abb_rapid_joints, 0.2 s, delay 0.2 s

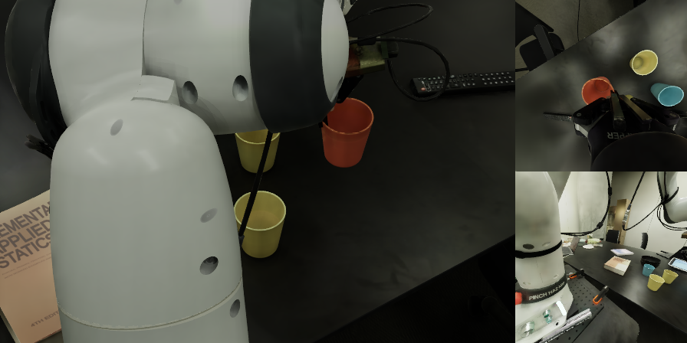R joints -13 27 -21 -104 0 133 -16, 544 -366 198, -4 -15 -99, 26 95 -15, 3. Camera -189 18 949, 64 -25 -72, -36 -93 0
MoveAbsJ [-12.6,26.6,-21.0,-104.4,0.3,132.6,-16.0], vmax, fine, tool0;
g_MoveTo 3.3;

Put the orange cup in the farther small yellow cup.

MoveAbsJ [-9.1,36.0,-18.2,-89.7,1.4,126.1,-9.0], vmax, fine, tool0;
g_MoveTo 0.0;
